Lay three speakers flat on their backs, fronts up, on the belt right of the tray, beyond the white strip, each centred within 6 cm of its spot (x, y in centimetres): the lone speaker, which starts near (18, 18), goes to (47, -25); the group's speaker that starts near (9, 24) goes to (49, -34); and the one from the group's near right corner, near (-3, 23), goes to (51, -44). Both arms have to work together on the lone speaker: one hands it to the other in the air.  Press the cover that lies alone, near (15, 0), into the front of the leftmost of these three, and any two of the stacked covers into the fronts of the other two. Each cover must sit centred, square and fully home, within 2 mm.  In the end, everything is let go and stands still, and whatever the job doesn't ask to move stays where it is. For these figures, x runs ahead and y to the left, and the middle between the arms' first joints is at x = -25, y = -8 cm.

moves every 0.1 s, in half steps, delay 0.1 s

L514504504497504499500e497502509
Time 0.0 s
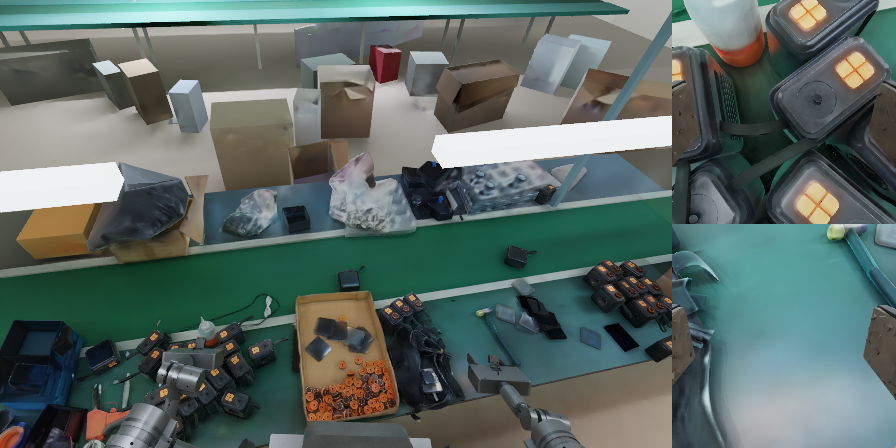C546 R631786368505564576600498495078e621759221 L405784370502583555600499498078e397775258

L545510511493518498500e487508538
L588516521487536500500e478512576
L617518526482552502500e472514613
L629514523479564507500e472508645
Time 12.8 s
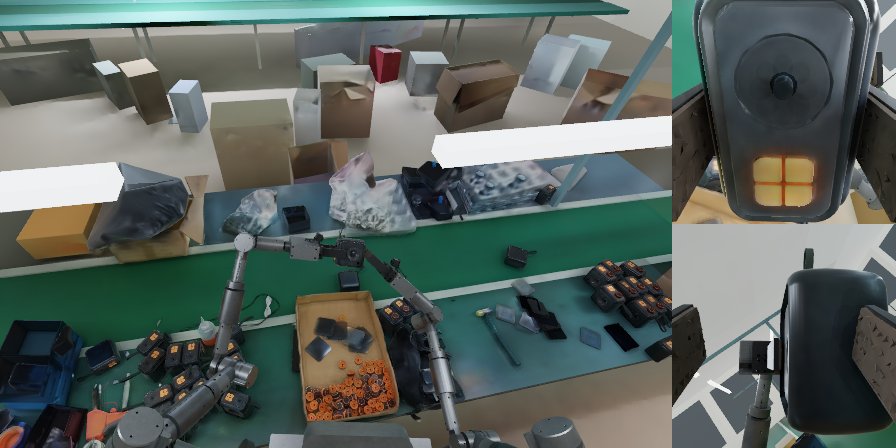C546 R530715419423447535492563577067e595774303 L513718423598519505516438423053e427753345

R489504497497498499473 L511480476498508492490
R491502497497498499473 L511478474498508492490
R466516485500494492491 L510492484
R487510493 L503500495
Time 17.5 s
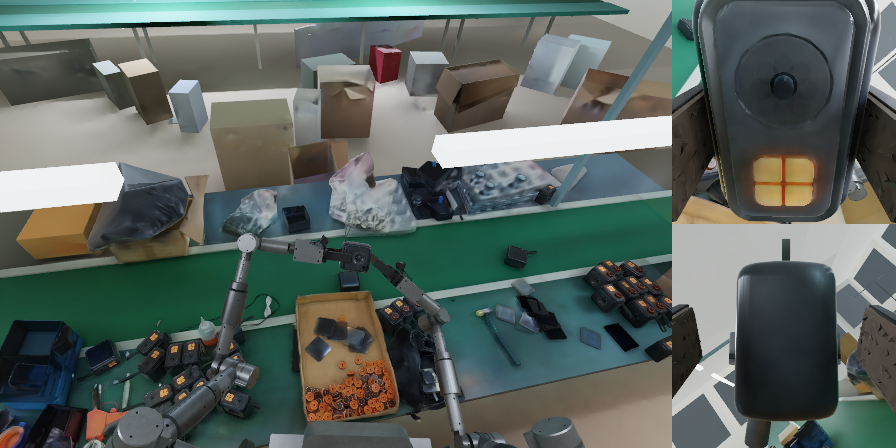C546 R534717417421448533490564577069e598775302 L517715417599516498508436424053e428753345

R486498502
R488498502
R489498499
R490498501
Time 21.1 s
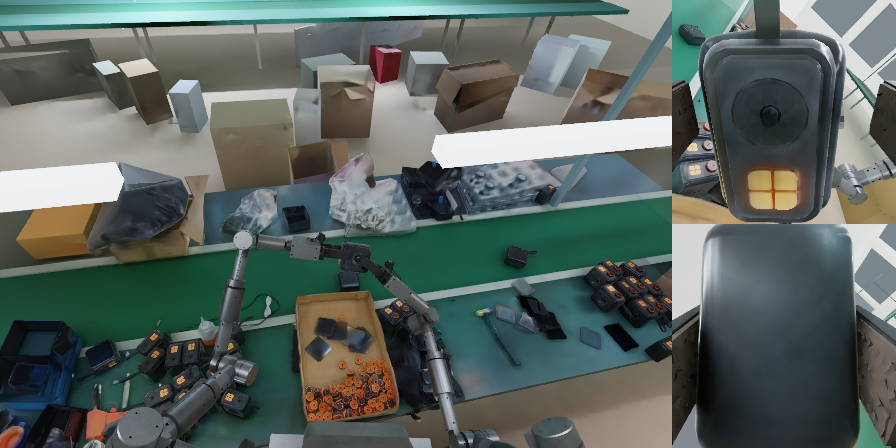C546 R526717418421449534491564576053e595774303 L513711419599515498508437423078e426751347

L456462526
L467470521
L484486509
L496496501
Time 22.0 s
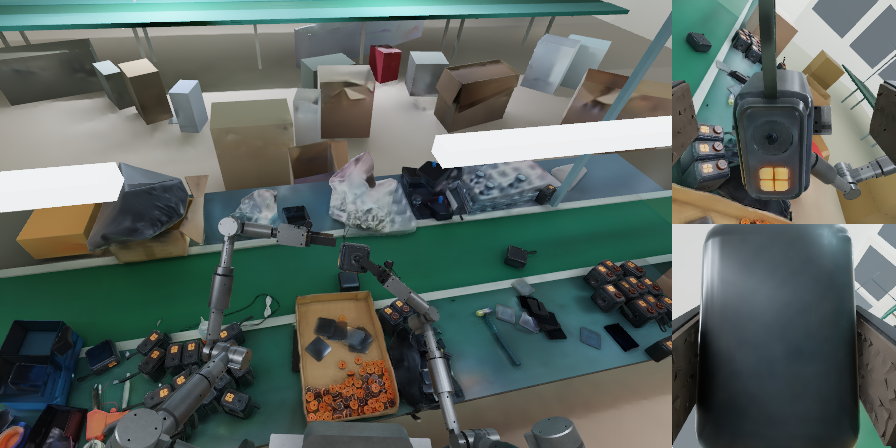C546 R524720420418454534493567574053e597773306 L505705424599515498508437423078e422746352

R464608551475488462490e541486558
R476640570468488451490e550476574
R501660585461492443490e556466585
R538664595458500440490e558458587
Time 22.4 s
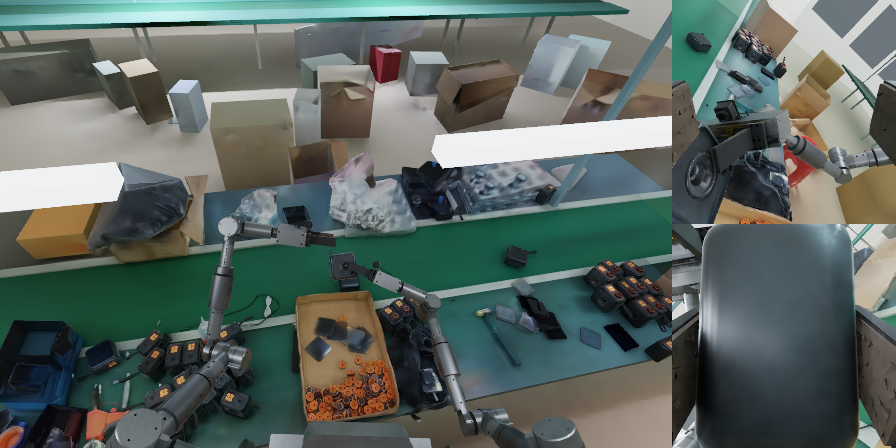C546 R518751433405494532513583555053e606769319 L505705424599515498508437423078e422746352

R576660602457510442490e560450584
R607644603458518446490e558446578
R623618594464520451490e551444570
R625590578470522459490e541448558
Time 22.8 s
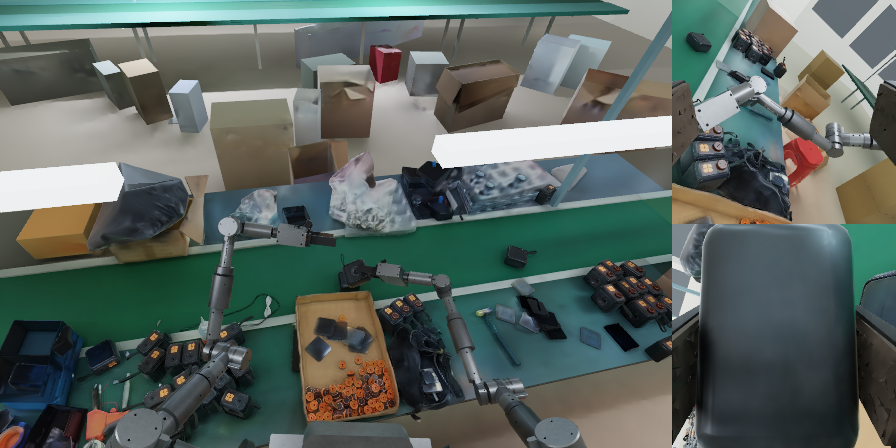C546 R539782453416541536550583524053e617759334 L505705424599515498508437423078e422746352

R603560556478520471490e531462539
R568532536488512483490e518474524
R525510513496504493490e505488511
R505500503
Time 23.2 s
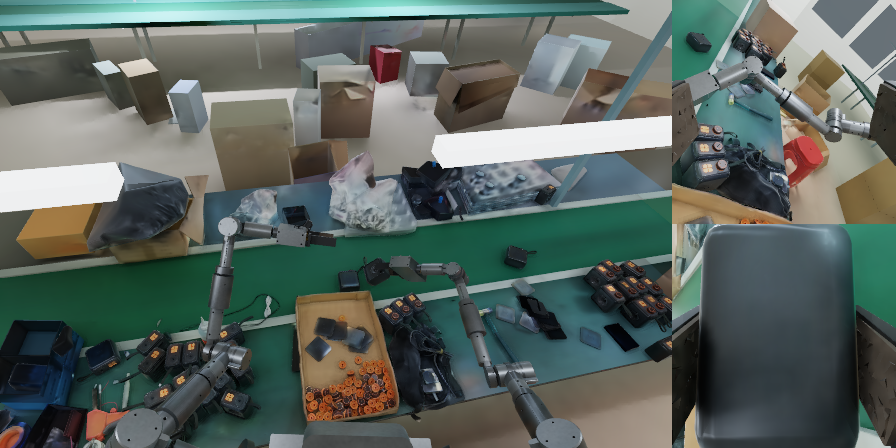C546 R554790461426556539563577510053e622753341 L505705424599515498508437423078e422746352

hold
hold
hold
hold
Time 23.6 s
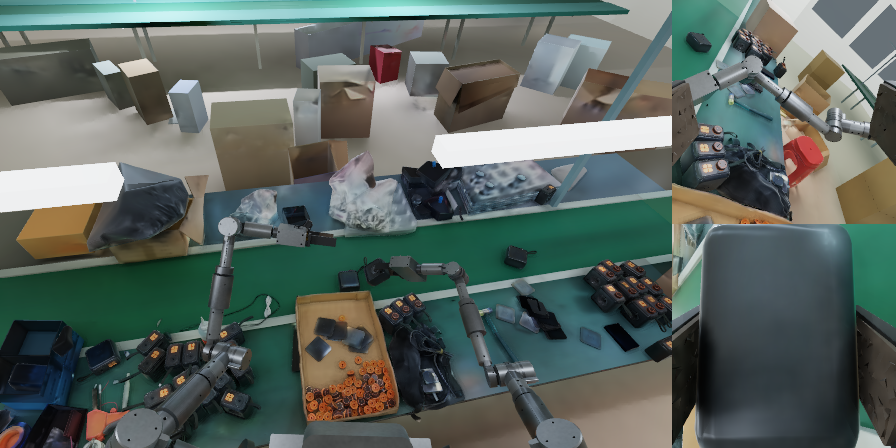C546 R554790461427556538564577510053e622753341 L505705424599515498508437423078e422746352

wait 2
R497506499
R497512499
R497518497
R497522497
R496526495
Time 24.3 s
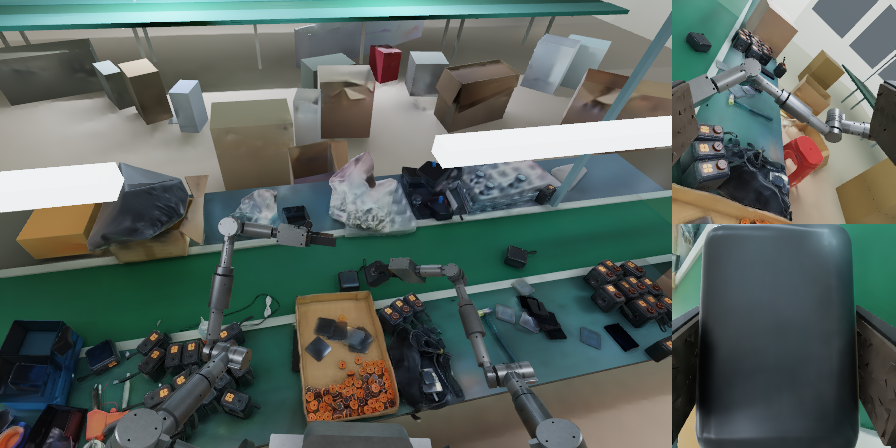C546 R554794460427556538564577510053e622754341 L505705424599515498508437423078e422746352

R497526497
R497526497
R494524495
R496526495
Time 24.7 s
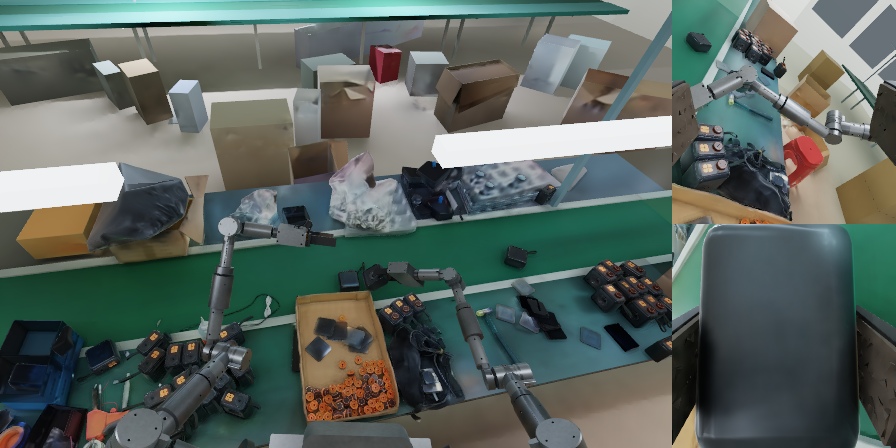C546 R553799459427556538564577510053e621754340 L505705424599515498508437423078e422746352

R497526497
R497524497
R497522497
R499514498
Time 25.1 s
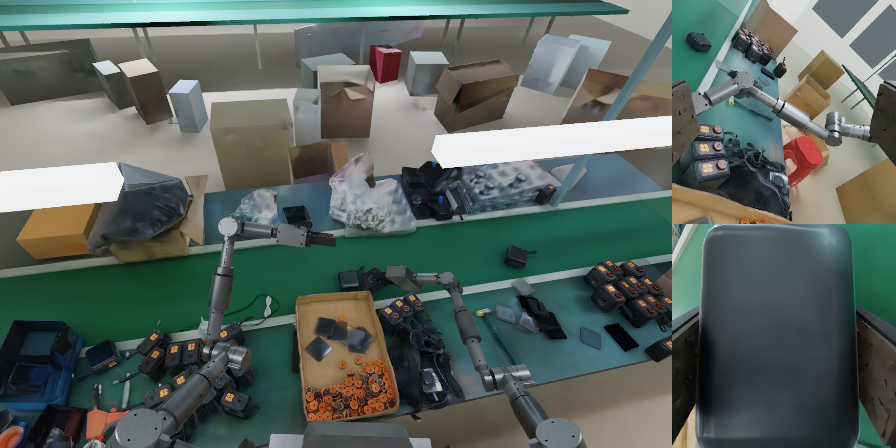C546 R552804459427556538564576510053e620755339 L505705424599515498508437423078e422746352

R500508500
R500504500500500500526
R500502500500500500526
R500500500500500500512
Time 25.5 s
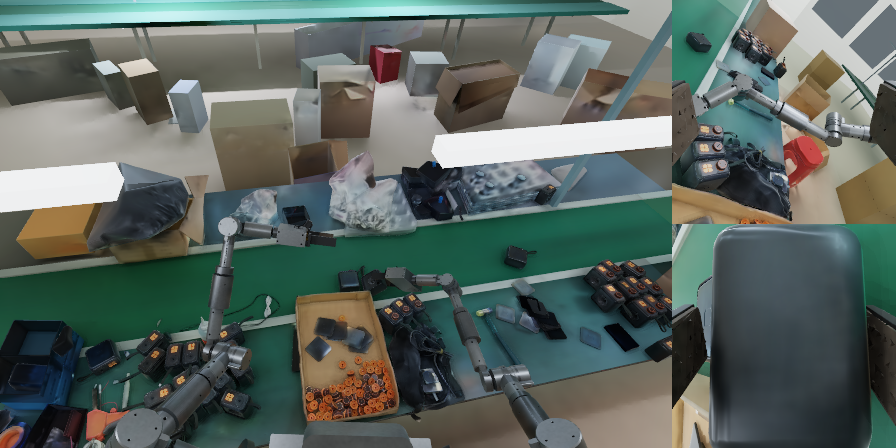C546 R552805459427556538564577510078e619755339 L505705424599515498508437423078e422746352

hold
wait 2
R502504499
R504506501
R507508502
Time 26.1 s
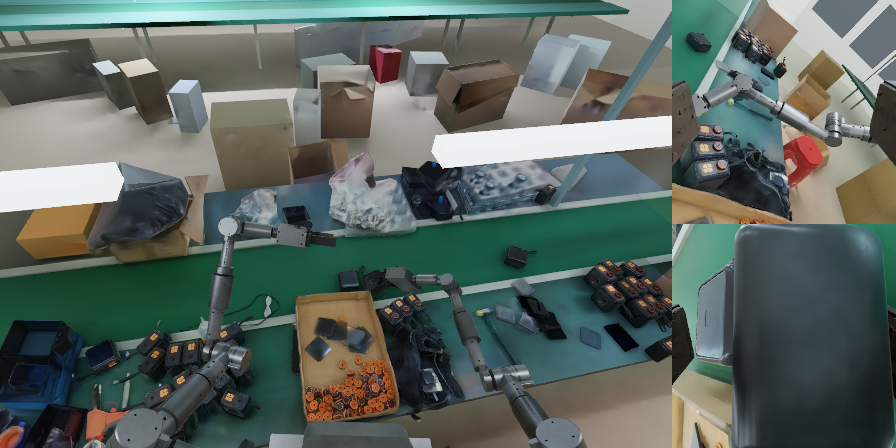C546 R552805459426556538563577510078e619755339 L505705424599515498508437423078e422746352

R511512503
R513512502
R513510502
R516506503
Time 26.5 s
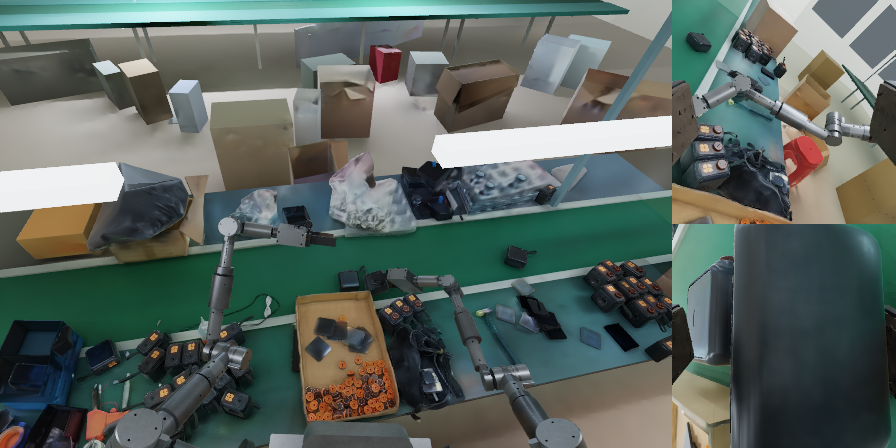C546 R555808459426556538563577510078e620755340 L505705424599515498508437423078e422746352

R520502504
R522500504
R522500504
R522500504
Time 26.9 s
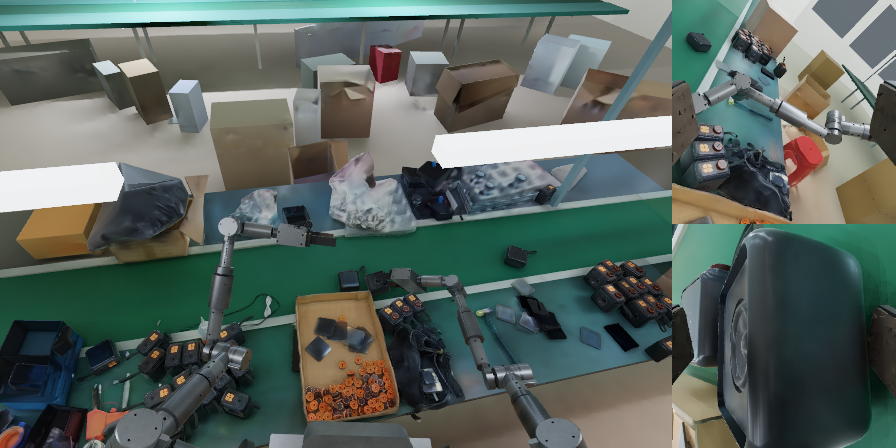C546 R559808460427556538564577510078e622754340 L505705424599515498508437423078e422746352

R524500503
R518500503
R513500502
R507492502
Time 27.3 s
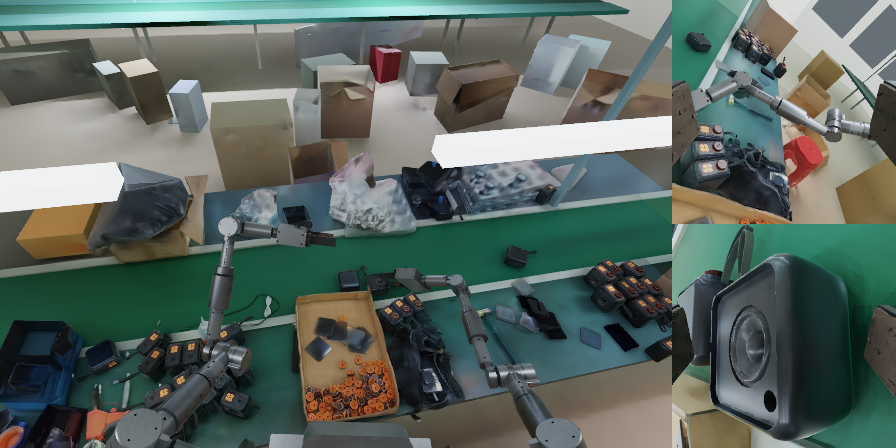C546 R563808461427556539564577510078e623753341 L505705424599515498508437423078e422746352

R503482501
R500464500
R500448500
R499440498
